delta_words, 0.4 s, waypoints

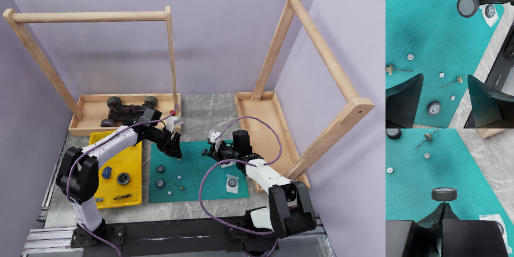R 80 870 461, -79 47 40, 41 -8 91, 1. L -64 840 454, 75 66 4, 50 -53 -69, 65. Camera 972, 1 82 57, 100 -1 0

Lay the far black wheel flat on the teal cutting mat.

R left 22 up 22 away 20 tipaway 2 tipleft 1 close 1 L right 25 up 30 away 45 tipnear 3 cw 5 tipright 18 open 1
